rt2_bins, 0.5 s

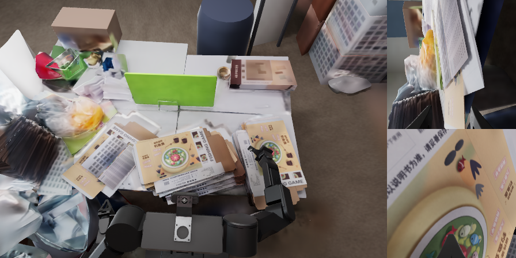R 557 -445 91, 76 -11 -65, 56 -41 72, 0. L 185 463 52, 94 24 -24, -23 -6 -97, 33. Camera -101 -35 1410, 51 2 -86, 5 -100 1

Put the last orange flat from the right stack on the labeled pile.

0 124 133 107 128 128 128 255 128 128 128 128 128 128 169
